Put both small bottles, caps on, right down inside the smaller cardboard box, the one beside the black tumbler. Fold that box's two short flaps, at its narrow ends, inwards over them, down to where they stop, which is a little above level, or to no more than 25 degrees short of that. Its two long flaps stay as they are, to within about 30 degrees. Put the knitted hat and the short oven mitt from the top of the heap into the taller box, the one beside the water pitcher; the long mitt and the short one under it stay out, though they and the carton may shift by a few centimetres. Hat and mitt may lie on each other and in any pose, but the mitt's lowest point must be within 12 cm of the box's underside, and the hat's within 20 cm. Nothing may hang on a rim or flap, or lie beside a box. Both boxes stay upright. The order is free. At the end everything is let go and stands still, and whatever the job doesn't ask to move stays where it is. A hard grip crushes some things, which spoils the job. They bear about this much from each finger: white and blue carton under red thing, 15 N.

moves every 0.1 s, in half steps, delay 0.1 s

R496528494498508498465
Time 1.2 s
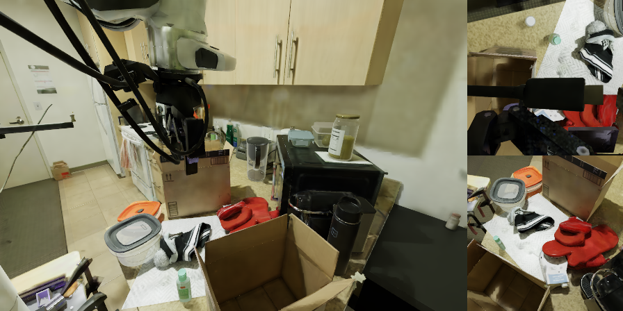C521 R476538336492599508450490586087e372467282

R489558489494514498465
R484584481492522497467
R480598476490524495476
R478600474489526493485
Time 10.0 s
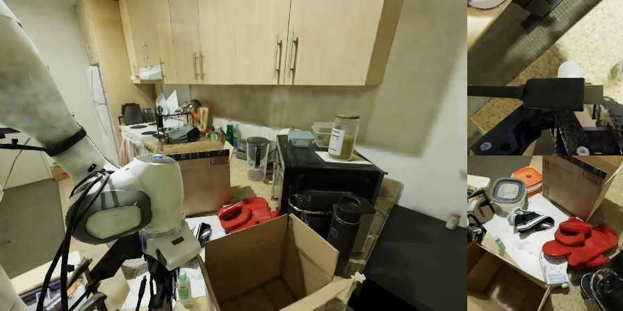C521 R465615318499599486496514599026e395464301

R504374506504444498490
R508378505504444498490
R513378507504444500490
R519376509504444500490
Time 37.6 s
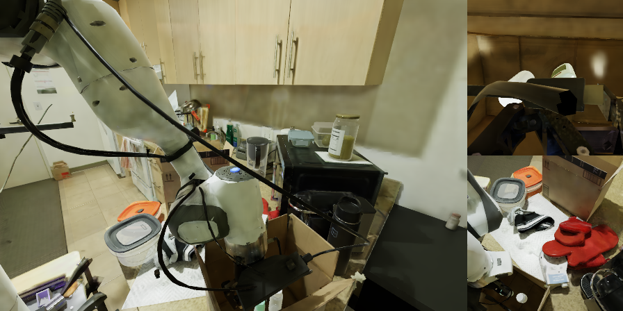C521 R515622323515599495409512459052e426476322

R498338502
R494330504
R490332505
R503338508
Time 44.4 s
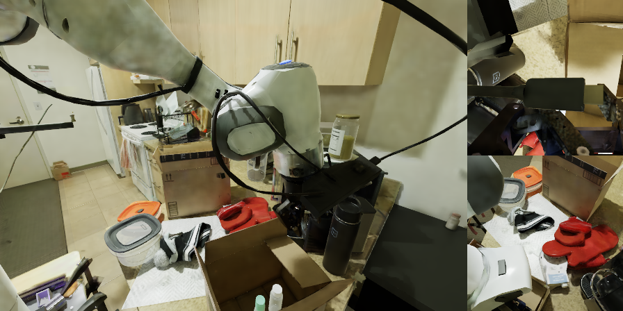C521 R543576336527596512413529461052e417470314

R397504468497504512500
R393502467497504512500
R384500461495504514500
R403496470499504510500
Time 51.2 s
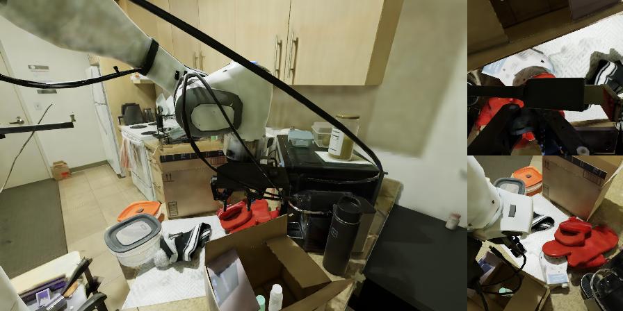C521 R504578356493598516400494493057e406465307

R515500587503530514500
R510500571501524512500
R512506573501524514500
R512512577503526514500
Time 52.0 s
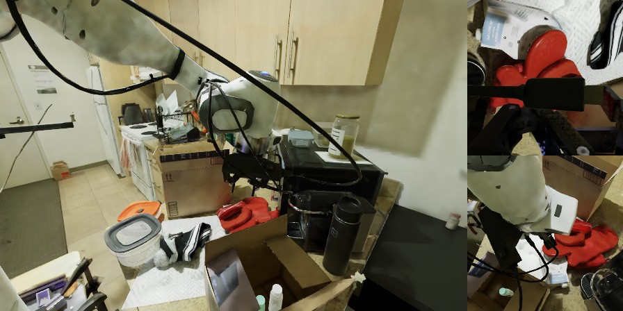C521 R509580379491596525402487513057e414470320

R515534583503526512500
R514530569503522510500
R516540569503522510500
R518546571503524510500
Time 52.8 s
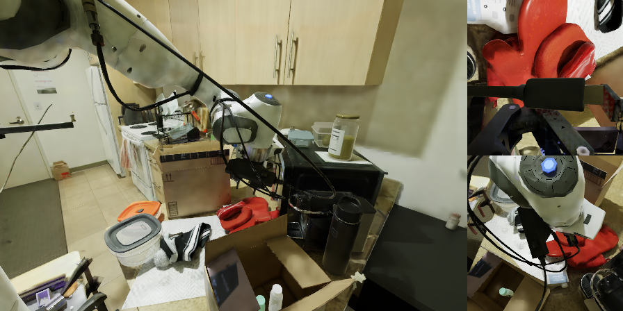C521 R513591400489594532407479529057e422478334

R518556575505526512500
R515546561503520510500
R517550563505522510500
R521552564505524510500
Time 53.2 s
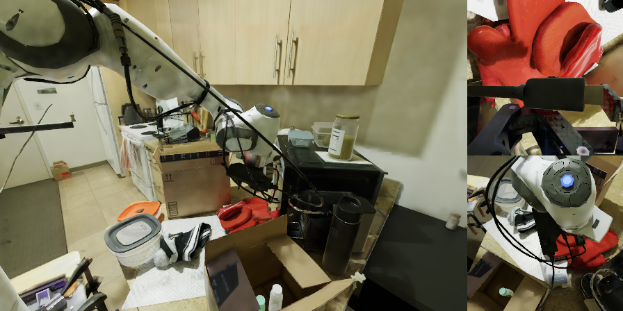C521 R515598409489593535410476536057e426484340

R522556572507526509500
R519548559505522510500
R519550563505522510500
R521552566507522511500
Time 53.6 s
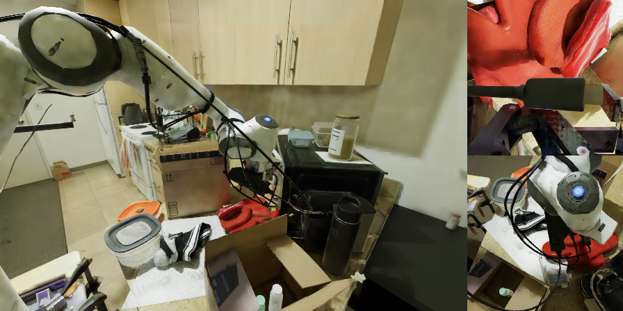C521 R517606418491592538414473543057e429490345

R522554572507524511500
R519546561507522511500
R519544555505520510500
R518538549505520510500
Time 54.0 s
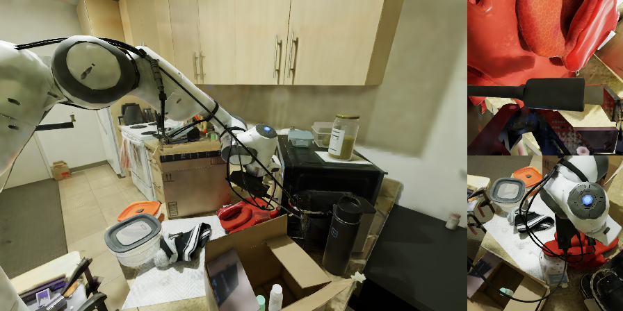C521 R519613427492591541418470549057e433497350

R516532545505518510500
R513526539507516509500
R513522533505516510500
R512518525505514510500
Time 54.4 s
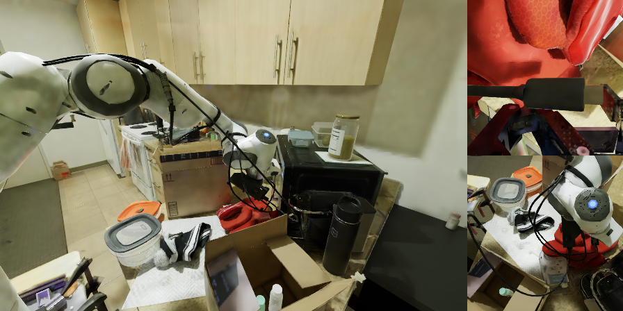C521 R521618433493590543421468552057e435503353

R510514521505514510500
R508512521505512508500
R506512520505512508500
R506512520505512508500
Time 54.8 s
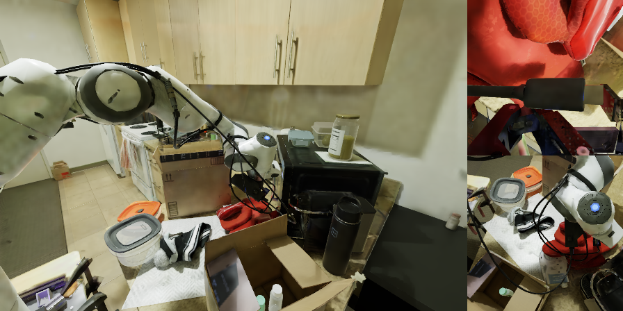C521 R522620436493589544423467554057e436506354

R503510516503510508500
R503508510503510508500
R502504506503508508500
R502502504503508508500
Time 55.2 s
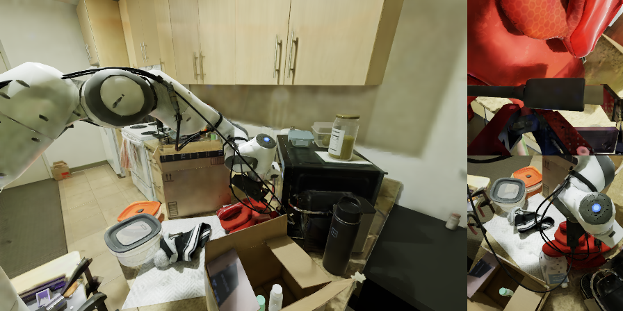C521 R523621438493589545423467555057e437508355

R500500502503508508500
R500500502503508508500
R500500500502506506500
R500500500500504504500
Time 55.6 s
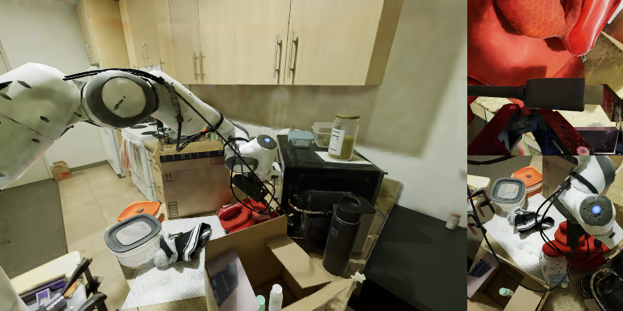C521 R523621438493588546425465556057e438508354

hold
hold
hold
hold
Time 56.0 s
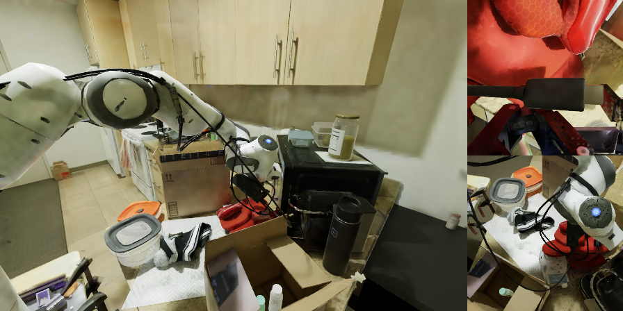C521 R523621439492588547427463558057e438508354

R498502496
hold
hold
R486518497501500508500
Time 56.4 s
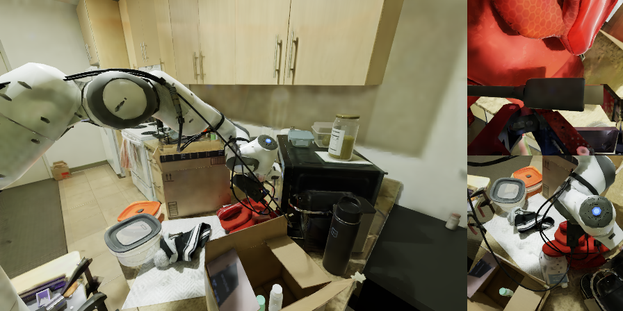C521 R523621438492588546427463557057e438509354

R472538496501498514500
R462550497504496520500
R462552499504496522500
R474534502505496518500
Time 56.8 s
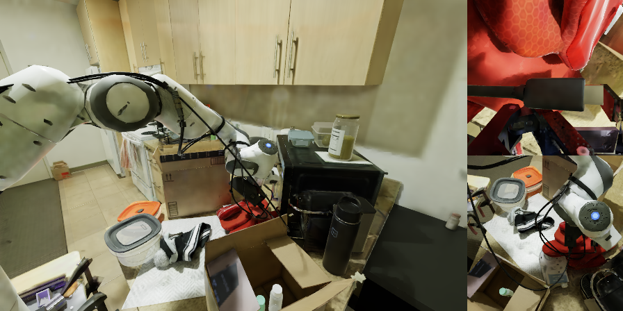C521 R519627438487588545428460557057e439510354

R480524506507496515500
R481516510507494513500
R481514510507494513500
R485508509507496509500
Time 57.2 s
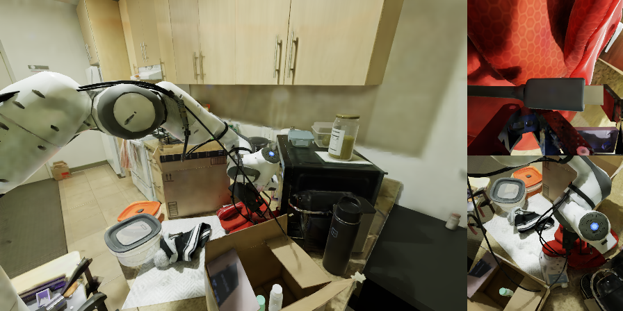C521 R515632437480587545430455556057e442514354

R489508509507496509500
R489508509507496509500
R487508509507494509500
R487510509507494509500
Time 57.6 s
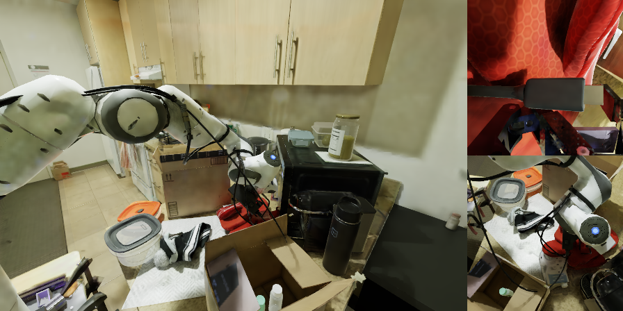C521 R514634438476586545431452555057e443516354

R487510507507494509500
R491506507507496507500
R495502506506496505500
R497498506506496503500
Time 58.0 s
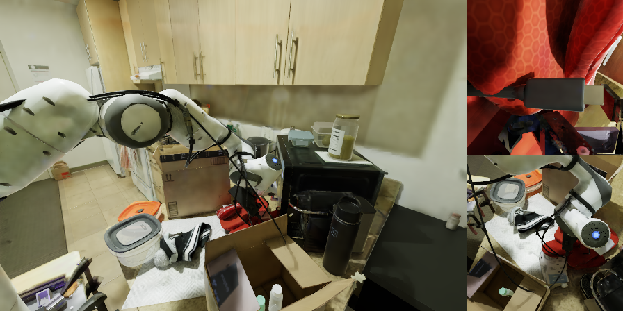C521 R512636438473585545432449554057e444518354

R497494506506496503500
R497494506506496502500
R496496504506498502500
R498496504506498502500
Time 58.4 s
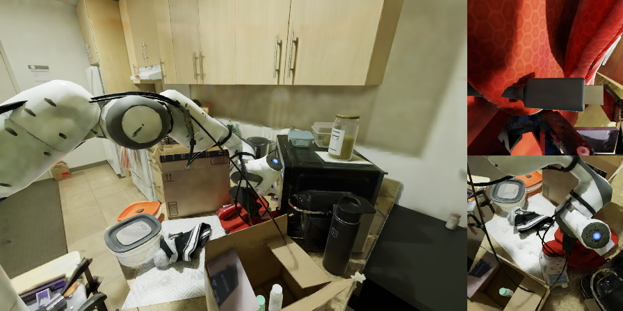C521 R512636438472584546433449553057e444518354

R498496502
hold
hold
hold
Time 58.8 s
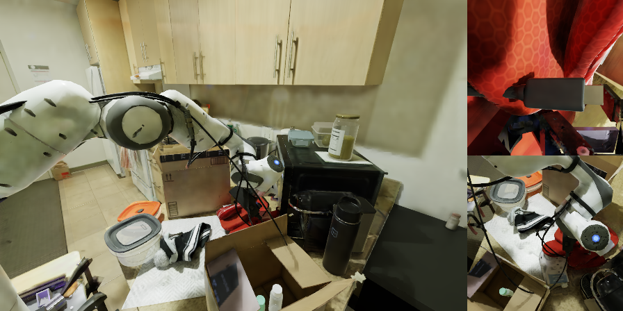C521 R512636438471583547433447551057e445518353

hold
hold
hold
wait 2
R500502500498500500460
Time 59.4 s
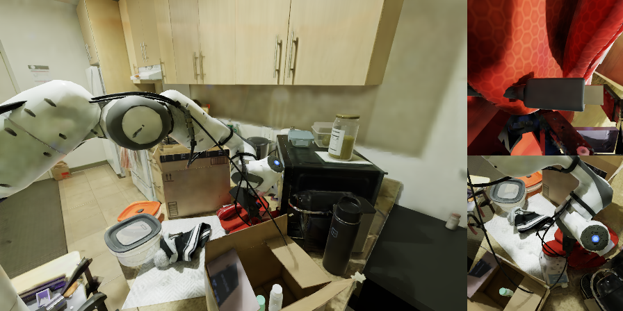C521 R512635439471583548432447551057e445518353

R500502500498500500460
R500502500498500500460
R500502500498500500460
R500500500498500500464
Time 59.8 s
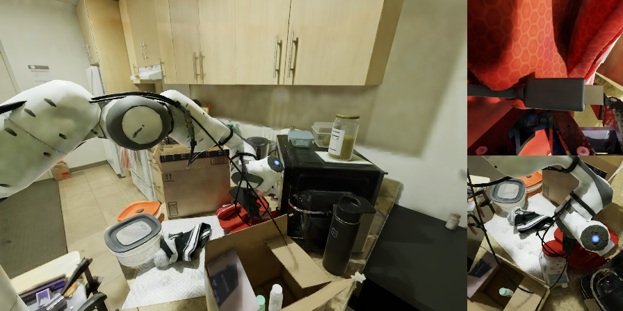C521 R512636439471583548433447551033e445518353

R500500500498500500472
R500500500498500500474
R500500500498500500474
R500500500498500500474
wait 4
